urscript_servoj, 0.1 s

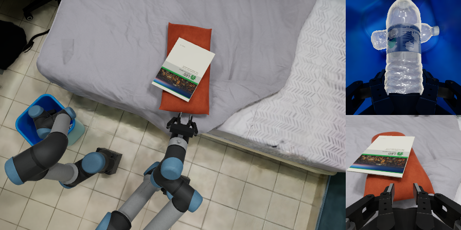R joints -202 -135 110 -115 -70 -16, 359 -159 719, 79 5 -62, 6 -100 1, 34. L joints -130 -79 135 -127 -86 11, 89 586 156, -27 -21 -94, 61 -79 0, 57. Camera 194 -158 1804, 14 5 -99, 32 -95 0
servoj([-3.5241, -2.3510, 1.9245, -2.0027, -1.2262, -0.2876]) # right
rq_move(154) # right
servoj([-2.2747, -1.3738, 2.3532, -2.2083, -1.5003, 0.1939]) # left
rq_move(83) # left

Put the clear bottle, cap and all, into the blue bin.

rq_move(153) # right
servoj([-2.2734, -1.3244, 2.3634, -2.2687, -1.4994, 0.1953]) # left
rq_move(203) # left
